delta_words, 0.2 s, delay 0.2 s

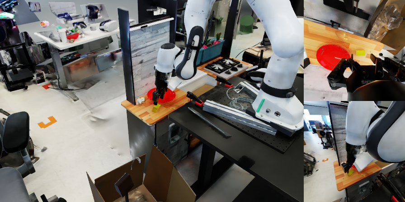R 35 758 1106, -12 99 7, -51 0 -86, 68. Camera 832, 0 57 82, 100 0 0

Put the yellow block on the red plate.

R left 4 down 3 away 4 tipaway 1 tipleft 1 close 1
